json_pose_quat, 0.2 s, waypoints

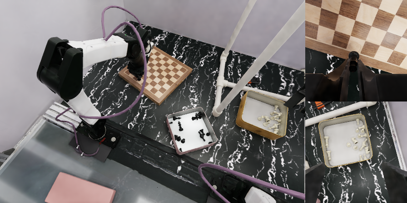R 292 -352 268, 79 -19 -58, -22 -98 2, 92. L 314 256 83, 40 4 -92, 3 -100 -3, 12. Camera -120 -10 712, 45 20 -87, 42 -91 1
{"right": {"position": [0.292, -0.352, 0.268], "rotation": [0.060, 0.885, -0.092, 0.453], "gripper": 0.092}, "left": {"position": [0.314, 0.256, 0.083], "rotation": [0.017, -0.979, -0.014, -0.203], "gripper": 0.012}}

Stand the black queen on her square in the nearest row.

{"left": {"position": [0.326, 0.253, 0.076], "rotation": [-0.005, -0.975, -0.014, -0.220], "gripper": 0.004}}
